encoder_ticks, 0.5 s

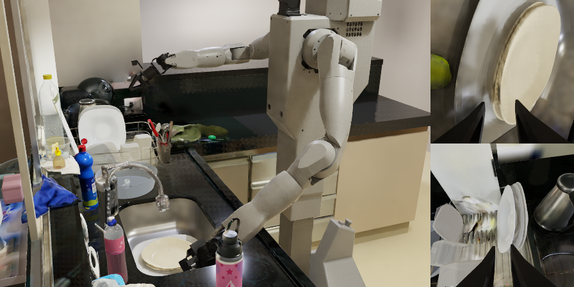R joints -10 -73 12 97 -85 -32 -14, 664 -537 509, 83 3 -56, -3 -100 -9, 18. L joints 26 39 -51 -46 104 45 14, 594 314 48, 35 -65 -68, 34 -58 74, 36. Torso joints -67. Base. Camera 945 1697 1025, -29 -89 -34, -95 30 0
1937,1222,2188,3147,1076,1679,1892,18,2344,2488,1469,1521,3233,2560,2205,36,-67,0,0,2048

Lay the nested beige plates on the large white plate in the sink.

1937,1222,2188,3147,1076,1679,1892,20,2330,2515,1494,1443,3284,2563,2140,36,-67,0,0,2048
